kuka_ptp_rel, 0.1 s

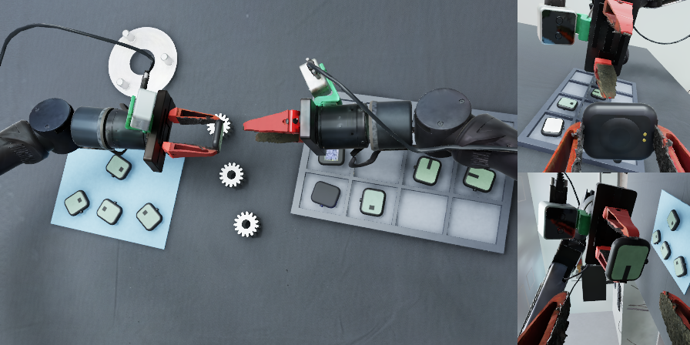R joints 16 138 -89 83 -38 -20, 453 -78 195, 3 100 -10, -1 -10 -100, 53. L joints -15 152 -102 -81 43 100, 459 -1 173, -10 -99 -8, -98 8 20, 43. Camera 298 -215 852, 15 21 -97, 0 -98 -21

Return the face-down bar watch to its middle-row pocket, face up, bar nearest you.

R: PTP_REL {A1 -0.52, A2 0.43, A3 0.06, A4 1.49, A5 0.25, A6 -1.78}
R: GRIP(53.7)
L: PTP_REL {A1 1.05, A2 0.14, A3 0.01, A4 -3.76, A5 0.58, A6 6.40}
L: GRIP(29.9)
